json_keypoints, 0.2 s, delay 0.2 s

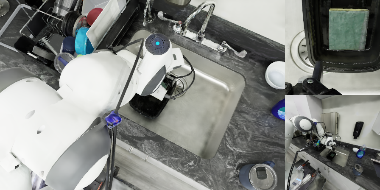R 606 -101 18, 11 -1 -99, 4 100 -1, 83. Camera 255 -222 943, 26 15 -95, 48 -88 0
{"arm": {"points": [592.7, -99.8, 136.8, 604.0, -152.7, 17.9, 608.5, -49.5, 17.3]}}

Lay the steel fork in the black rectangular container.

{"arm": {"points": [550.2, -44.3, 250.5, 552.1, -99.2, 135.1, 568.8, -13.5, 128.0]}}
